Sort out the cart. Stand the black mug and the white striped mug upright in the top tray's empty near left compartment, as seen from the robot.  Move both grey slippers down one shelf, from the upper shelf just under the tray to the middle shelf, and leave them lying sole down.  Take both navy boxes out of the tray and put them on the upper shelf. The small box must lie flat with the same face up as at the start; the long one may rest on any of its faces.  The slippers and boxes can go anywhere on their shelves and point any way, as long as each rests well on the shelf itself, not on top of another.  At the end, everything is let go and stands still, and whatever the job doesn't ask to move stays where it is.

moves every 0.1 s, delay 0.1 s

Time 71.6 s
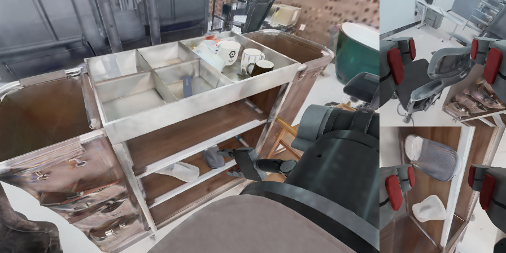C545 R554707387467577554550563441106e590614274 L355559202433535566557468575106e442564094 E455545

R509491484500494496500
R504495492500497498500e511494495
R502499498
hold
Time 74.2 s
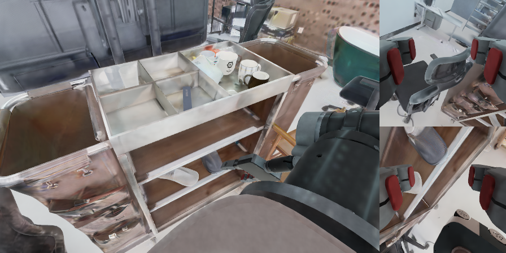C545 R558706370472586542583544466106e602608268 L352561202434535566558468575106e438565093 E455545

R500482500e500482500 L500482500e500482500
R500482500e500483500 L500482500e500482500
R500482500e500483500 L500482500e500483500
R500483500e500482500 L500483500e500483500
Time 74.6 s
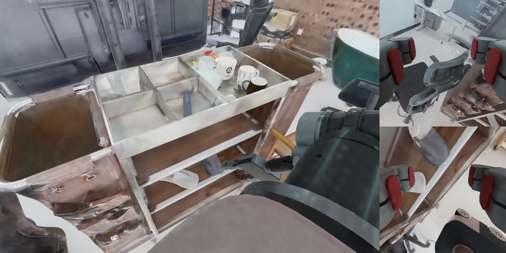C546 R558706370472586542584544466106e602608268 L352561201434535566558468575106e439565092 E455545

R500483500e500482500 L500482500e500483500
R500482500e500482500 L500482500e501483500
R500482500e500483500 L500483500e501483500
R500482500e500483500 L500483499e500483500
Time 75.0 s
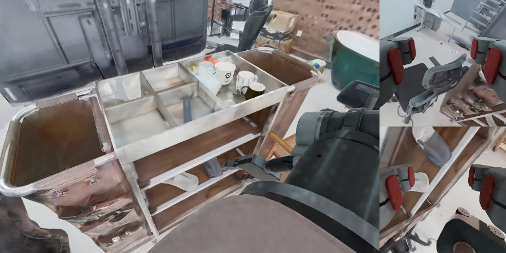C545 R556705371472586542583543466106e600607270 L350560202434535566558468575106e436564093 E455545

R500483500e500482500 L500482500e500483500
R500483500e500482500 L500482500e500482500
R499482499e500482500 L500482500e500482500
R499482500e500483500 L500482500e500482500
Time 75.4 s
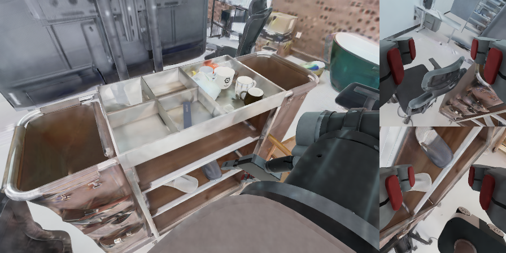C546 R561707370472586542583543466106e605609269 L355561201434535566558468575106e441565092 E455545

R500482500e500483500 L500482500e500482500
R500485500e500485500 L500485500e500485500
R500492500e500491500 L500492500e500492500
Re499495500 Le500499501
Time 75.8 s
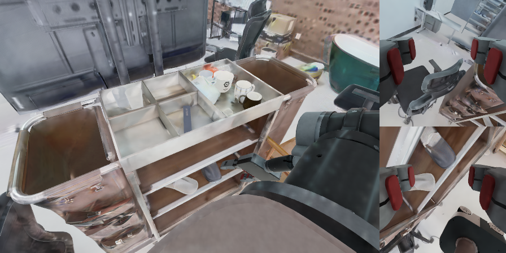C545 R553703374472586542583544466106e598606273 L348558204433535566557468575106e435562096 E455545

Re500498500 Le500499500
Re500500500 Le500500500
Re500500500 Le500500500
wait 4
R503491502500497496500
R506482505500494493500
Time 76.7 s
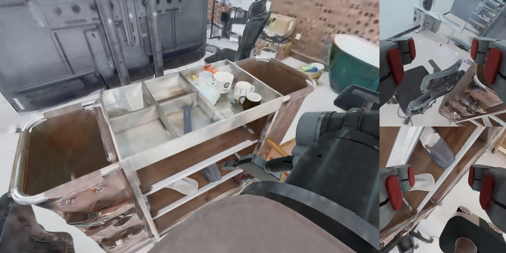C545 R553704374473587541584542467106e599607275 L348559204434535566558468575106e435563096 E455545

R510468510499488489500
R515457514498484486500
R518447518499481485500
R520443518498480485500
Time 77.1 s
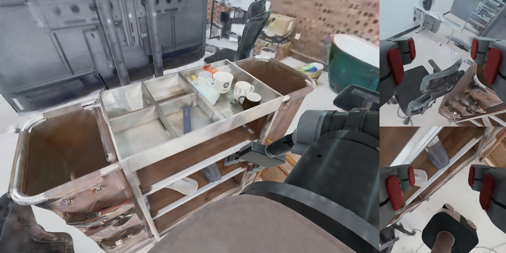C545 R559687377482593532596523487106e607605294 L348559204434535566558468575106e435563096 E455545

R520442519498480487500
R520441519498481489500
R518441517499482492500e518456556
R520440518501483493500e517450543
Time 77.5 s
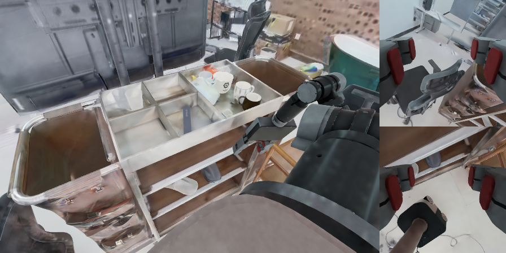C545 R566662384488596525598508516106e615594322 L348559204433535566557468575106e435563096 E455545

R521441514502485494500
R519442510502486497500
R516443514504489499500
R513442519506491501500
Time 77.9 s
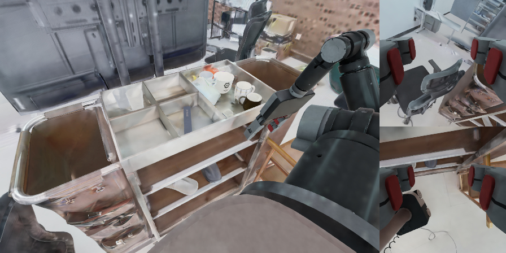C545 R575637389489596526593501536106e619579333 L348559204434535566558468575106e435563096 E455545

R508446527508492503500
R503450534510494504500
R497458541511496504500
R492464546511498505500
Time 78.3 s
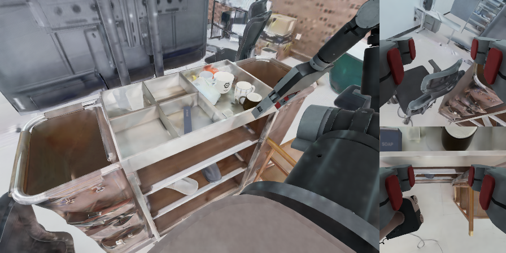C545 R577616403481591537589500546106e619571338 L348559204434535566558468575106e435563096 E455545

R491473541509499505500
R491480535508500504500
R493487526506500502500
R495493517503500502500
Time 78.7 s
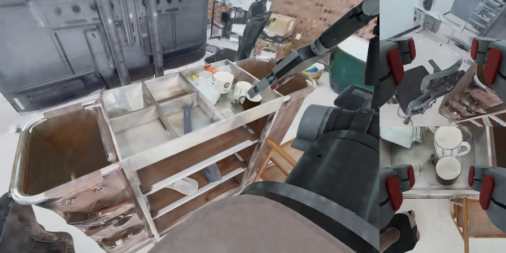C545 R573607419476584548589499546106e619567340 L348559204434535566558468575106e435563096 E455545

R498497508
hold
hold
hold
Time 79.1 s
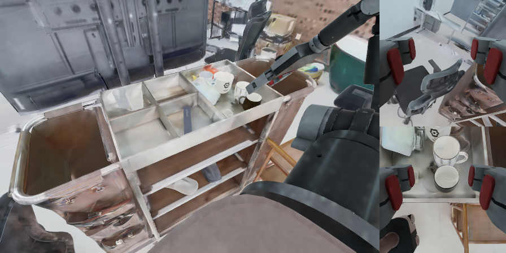C545 R572606421475583549589500546106e619567340 L348559204434535566558468575106e435563096 E455545

R504512501499500499493
R508524501498500498493
R507535504497500498500
R505541507497500498500
R500537509
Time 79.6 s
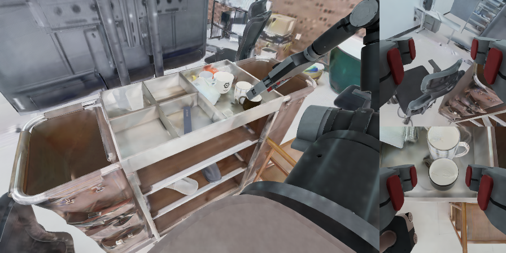C545 R575619423477586546589499546097e619570338 L348559204434535566558468575106e435563096 E455545

R495530511
R495522510
R496517508
R498508504500500500460
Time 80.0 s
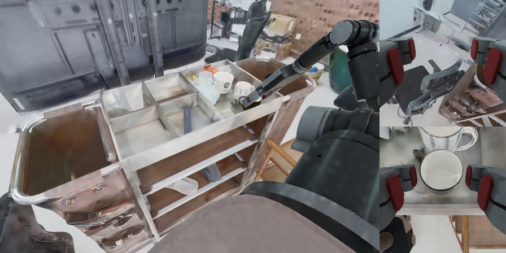C545 R573630428477586545589499546097e620572336 L348559204434535566558468575106e435563096 E455545

R500501500500500500460
R500500500500500500460
R500500500500500500460
R500499500500500500460
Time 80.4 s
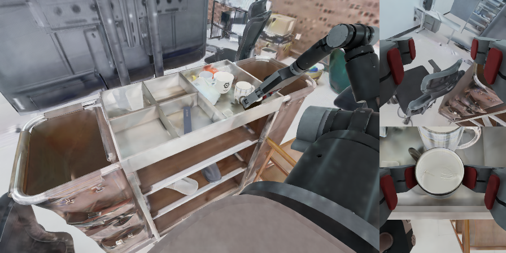C545 R573631428478586545589499546067e620572336 L348559204434535566558468575106e435563096 E455545

R500499500500500500460
R500489500500500500460
R500478500
R500462501501500501490
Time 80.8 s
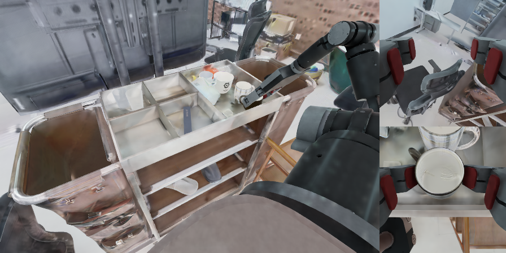C545 R573628427478587545589499547067e620571337 L348559204434535566558468575106e435563096 E455545

R500451500
R499454501503500501490
R499458502504500501490
R500470501
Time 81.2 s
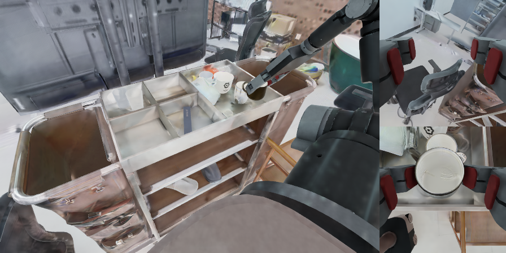C545 R573608427476585547589499546067e618563342 L348559204434535566558468575106e435563096 E455545

R500480501502500501490
R500490500
R500497500
hold
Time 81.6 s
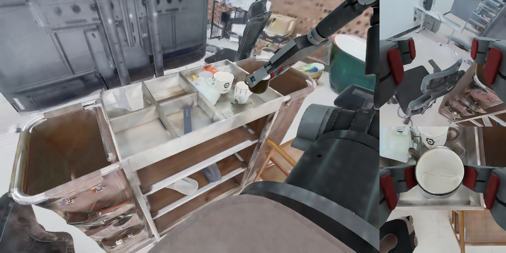C545 R573602428475584549589499546067e618561343 L348559204434535566558468575106e435563096 E455545

hold
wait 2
R487501496500498500490
R475502491500497500490
R460502485500495500490
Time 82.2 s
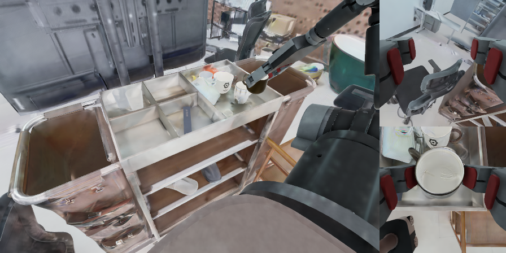C545 R569602426474583549588499548067e618560343 L348559204434535566558468575106e435563096 E455545

R449504481499493500490
R444505479499492500490
R443504479500493499490
R444504478500493499490
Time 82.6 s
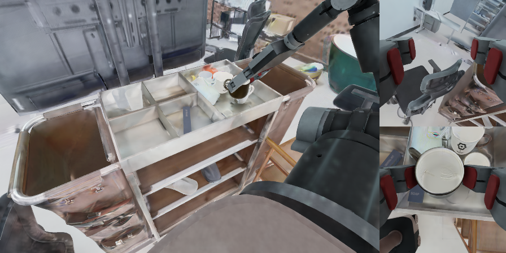C545 R543604418469583546583500556067e616552345 L348559204434535566558468575106e435563096 E455545

R444503478500493499490
R444502478499494499490
R444501479499493499490
R444501479500493499490
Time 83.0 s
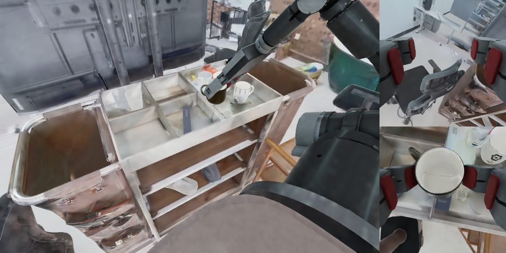C545 R521604410465584542577501563067e610541349 L348559204434535566558468575106e435563096 E455545

R443500478500494499490
R442499478500494499490
R443498478500495499490
R443497478500495499490
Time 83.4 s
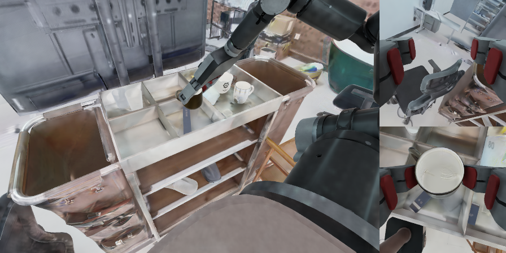C545 R496603400462584539572500570067e594529356 L348559204434535566557468575106e435563096 E455545

R442496478500494499490e448487510
R443497478500495499490e447491507
R443499478499495499490
R443501478499495499490
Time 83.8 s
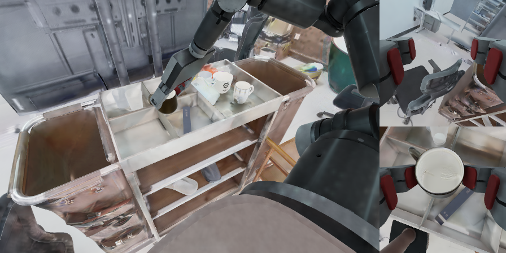C545 R471602391460584536567500575067e572523359 L348559204433535566557468575106e435563096 E455545

R442502477500495499490
R451507480499496499490
R459512482499496498490
R477523490499498498490
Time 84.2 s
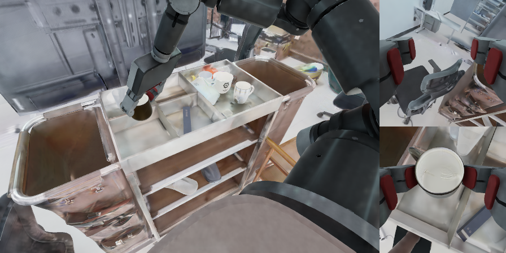C545 R446604382459585532561500579067e550523358 L348559204433535566557468575106e435563096 E455545

R492534495
R499539499499500499490
R501541499
R501536499
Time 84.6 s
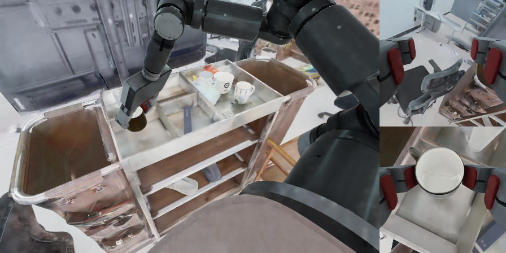C545 R443617381459586531561500580067e545527358 L348559204433535566557468575106e435563096 E455545

R502531499
R502523500
R501518500
R501510500500500499534
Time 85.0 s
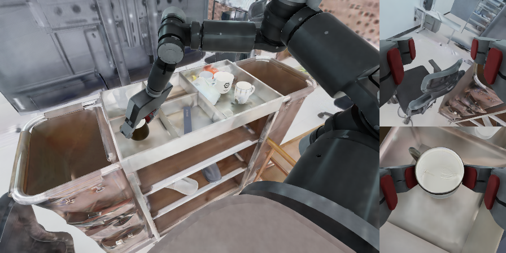C545 R444630381460586531561500579067e544532360 L348559204433535566557468575106e435563096 E455545

R501502500500500499534
R500499500500500500534
hold
hold
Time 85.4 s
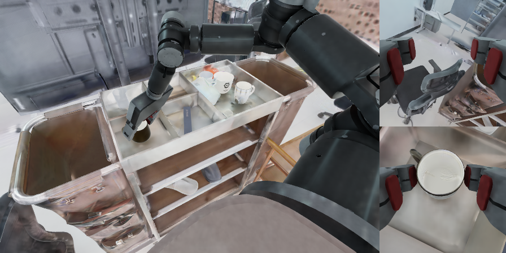C545 R444631381460587531561500579090e544533360 L348559204433535566557468575106e435563096 E455545

hold
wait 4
R500486501
R500471502
R499455502
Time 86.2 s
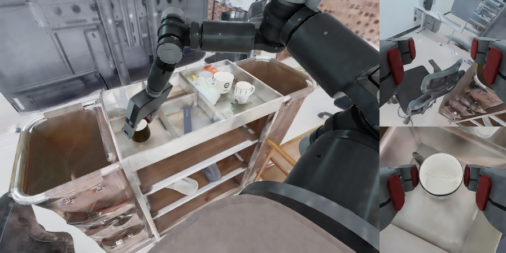C545 R444625381460587530561500580090e544530359 L348559204433535566557468575106e435563096 E455545

R500444502501500502500
R505451504501502503500
R511462506501504502500
R530475516502511501500
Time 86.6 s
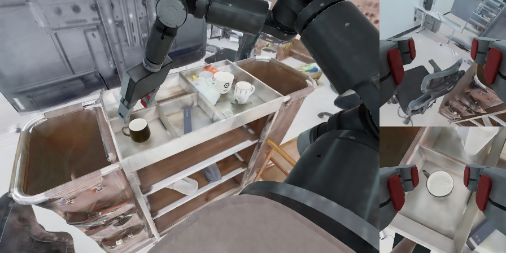C545 R446607382459585532562500579090e548523357 L348559204433535566557468575106e435563096 E455545

R547486523501516501500
R555495526501518501500
R557500528501519501500
R558503528500519500500
